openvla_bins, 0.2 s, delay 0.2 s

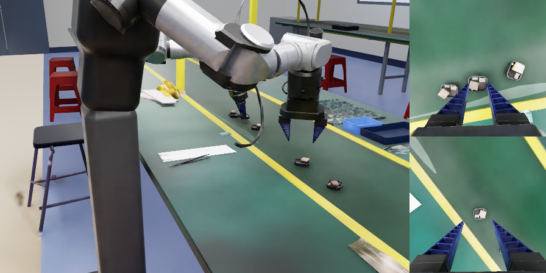R 287 6 1199, 10 76 64, 97 8 -24, 70. L 156 -87 1619, 34 86 38, 17 34 -92, 44. Camera 501, 0 -94 -34

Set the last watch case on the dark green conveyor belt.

128 128 128 128 128 128 173 127 131 129 128 128 128 90
